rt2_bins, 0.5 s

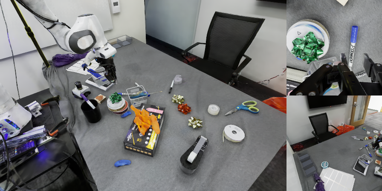R 507 -83 126, 14 -10 -98, 59 81 0, 33. Camera 255 -751 616, 41 63 -66, 81 -59 -5

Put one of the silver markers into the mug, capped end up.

0 130 134 114 127 126 131 158
